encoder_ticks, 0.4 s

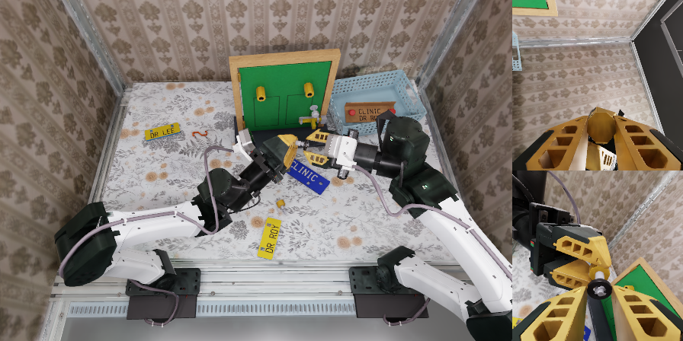R joints 28 50 54 -15 -39 -42, 210 -76 364, 38 91 -16, 79 -23 56, 23. L joints -62 74 38 55 -11 -86, 222 -37 361, 61 -73 31, -20 24 95, 23. Camera -181 22 950, 49 3 -87, 0 -100 -3
2367,2616,2659,1878,1599,1570,23,1337,2887,2477,2674,1928,1071,23

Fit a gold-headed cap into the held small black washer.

2395,2631,2651,1914,1631,1578,0,1337,2887,2477,2673,1928,1071,0
